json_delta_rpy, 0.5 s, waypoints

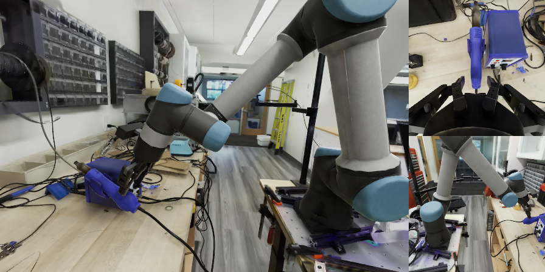R 609 98 123, 44 -10 -89, -22 -97 0, 58. Camera 394 575 375, 4 -98 -20, -100 -5 6

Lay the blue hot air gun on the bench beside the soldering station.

{"arm": {"position": {"x": 25.9, "y": -6.4, "z": -47.6}, "rotation": {"roll": 0.1, "pitch": -0.3, "yaw": 0.2}}}
